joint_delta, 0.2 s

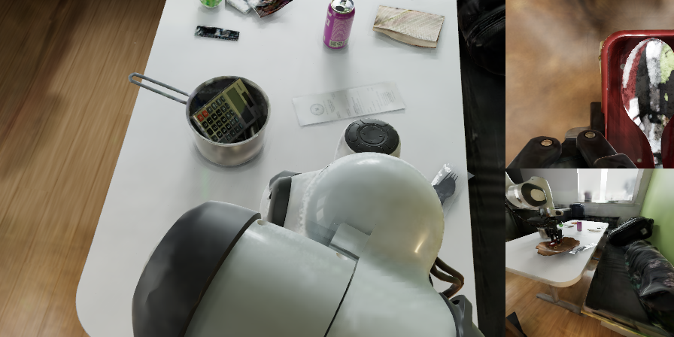R joints -7 22 10 -132 -17 157 4, 534 33 70, 5 -6 -100, -23 97 -7, 52. Camera 133 -4 959, 42 26 -87, 53 -85 1

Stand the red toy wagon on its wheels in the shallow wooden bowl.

R497516503523499494484460
